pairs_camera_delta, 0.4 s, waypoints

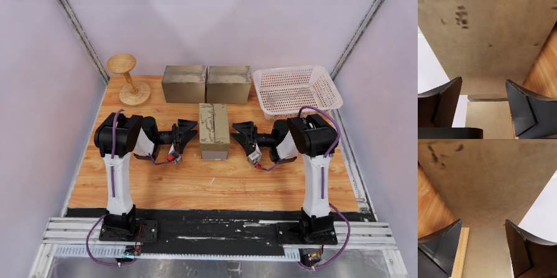R 107 -31 938, -99 -5 9, -5 -51 -86, 69. L -59 -42 933, 100 -5 4, -1 47 88, 70. Camera 859, -2 -51 -86

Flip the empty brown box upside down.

R: position x=-25 y=+9 z=-12 rotation rx=+0.8 ry=-4.6 rz=-5.5 grip=+1 | L: position x=+22 y=+13 z=+0 rotation rx=-1.9 ry=+3.9 rz=+4.8 grip=+1
